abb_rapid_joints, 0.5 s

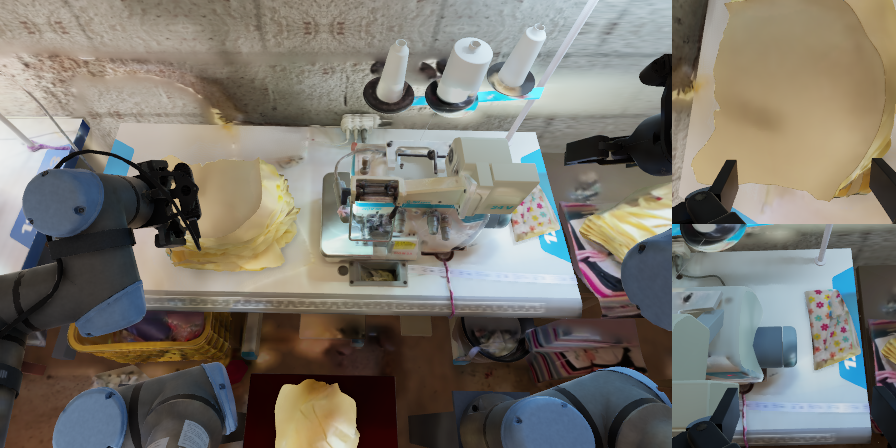R joints -72 -55 -111 -78 82 16, 374 -407 386, 46 0 -89, -1 -100 0, 87. L joints -74 -53 -137 -52 80 89, 374 273 222, 49 -5 -87, -85 -24 -46, 87. Camera 12 -15 866, 45 0 -89, 2 -100 1
T_ROB_R: MoveAbsJ [-71.8,-54.6,-111.4,-77.6,82.0,15.9], vmax, fine, tool0;
T_ROB_R: g_MoveTo 87.0;
T_ROB_L: MoveAbsJ [-74.0,-52.7,-137.3,-52.3,79.7,89.5], vmax, fine, tool0;
T_ROB_L: g_MoveTo 87.0;

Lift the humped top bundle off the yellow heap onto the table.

T_ROB_R: g_MoveTo 87.6;
T_ROB_L: MoveAbsJ [-82.0,-52.4,-144.8,-43.4,82.3,102.4], vmax, fine, tool0;
